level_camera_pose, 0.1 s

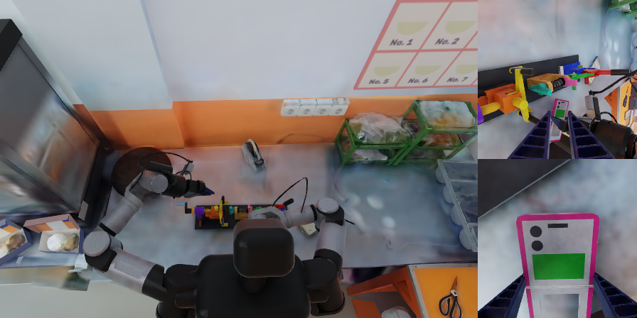R 88 1288 316, 2 100 4, 89 0 -46, 74. L -113 1071 490, 70 69 20, 71 -70 -9, 21. Camera 1320, 1 85 53, 100 -1 0
R522822329502600504589500454074 L472768372570569520571430491021

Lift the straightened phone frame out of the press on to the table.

R522823329503600504589500454034 L472768372570569520571430491022
